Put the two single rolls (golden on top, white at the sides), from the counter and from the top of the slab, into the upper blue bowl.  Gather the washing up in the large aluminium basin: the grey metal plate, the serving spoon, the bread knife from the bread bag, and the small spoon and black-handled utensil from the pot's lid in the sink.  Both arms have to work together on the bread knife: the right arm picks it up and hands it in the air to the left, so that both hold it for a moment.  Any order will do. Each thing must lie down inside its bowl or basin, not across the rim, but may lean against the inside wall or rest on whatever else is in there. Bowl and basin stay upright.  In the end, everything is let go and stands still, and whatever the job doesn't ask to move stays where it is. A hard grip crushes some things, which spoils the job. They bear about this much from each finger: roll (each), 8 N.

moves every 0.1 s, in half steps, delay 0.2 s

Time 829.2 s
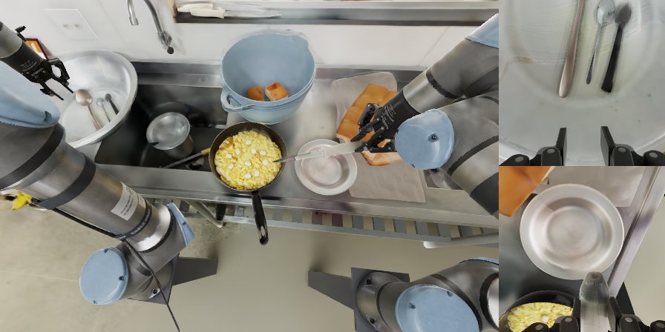C566 R561635324466594495516500401028 L342636377504600500565497576038

R258492527500504500490 L646438406492446486500
R258492527 L646438406492448486500
R258494527500504500490 L646438406492448486500
R258494527 L646438406494448485500
R258494527500504500490 L646440406494446485500
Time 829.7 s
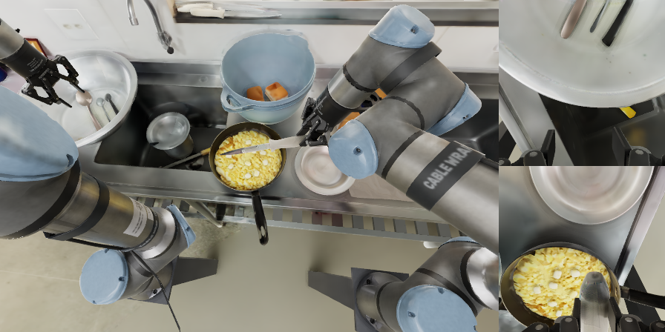C566 R525634329466594495514500401028 L363627363512599499541496591055

R259494529 L646440406494446485500
R259494529500504500490 L644440407494446485500
R259496529500504500490 L650448412493446483500
R259496529500506500490 L653456415493444483500
R259496529 L657484430494456487500
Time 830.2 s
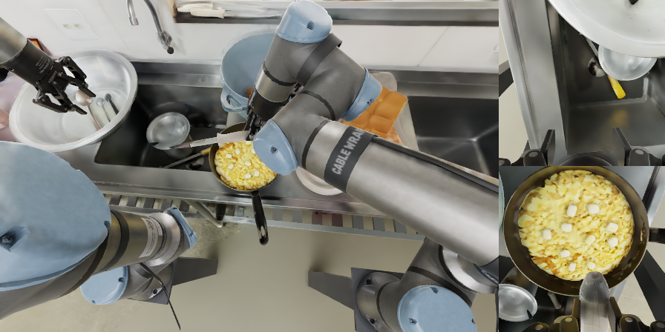C566 R489633333466594496513500401028 L385617349520598500514497599055

R259496529 L657508445495466491500
R274496525 L642530466496480495500
R288498523498504501490 L624544481497488497500
R329500520 L593542492499494498500
R367500515 L570536497
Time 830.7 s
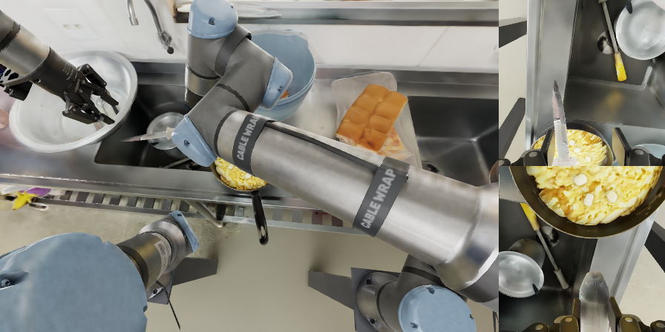C566 R453631338466594497511500401028 L408615339525597502493500600055

R413502510 L543526498
R448502507 L527516499
R472502504 L515508500
R486502502 L508504500
R494502500 L504502501
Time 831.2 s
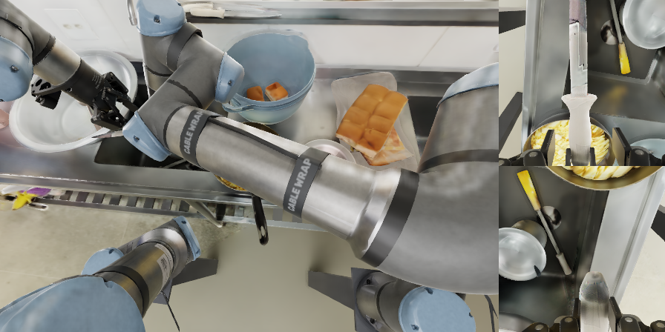C566 R435631340466594496509500400028 L418620339526597503491500600055

R496504501
hold
hold
hold
hold
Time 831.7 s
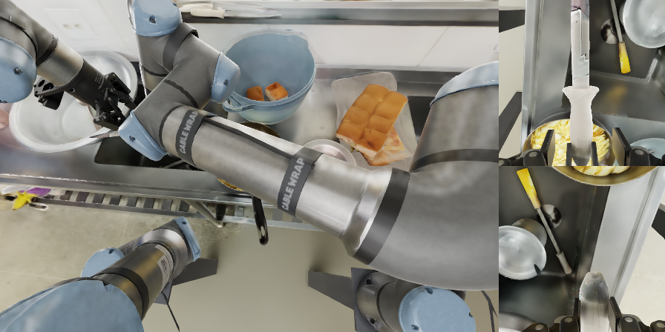C566 R433631340466594496509500400028 L419621339526597503491500600055

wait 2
L502510499
L504518499
L508538500
L515554500
L517562501
L519566501
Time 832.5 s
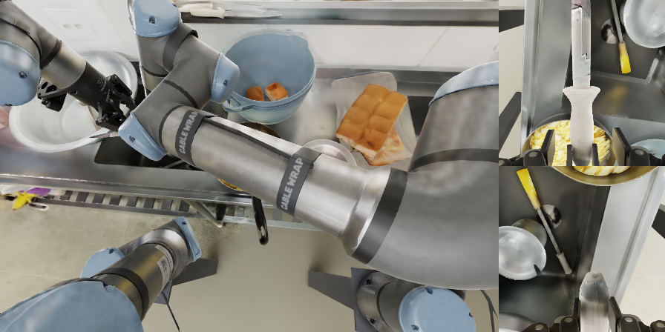C566 R433632340466594496509500400028 L419623339526597503491500600055

L517560501
L515552502
L511536501
L506524500
L504514501498500501460
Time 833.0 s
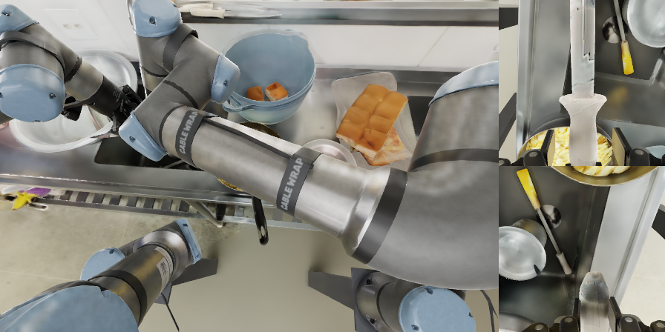C566 R433632340466594496509499400028 L422631339526597503491500600055

L502508499498500501460
L500506500500500500460
hold
L500502500500500500460
L500500500500500500467
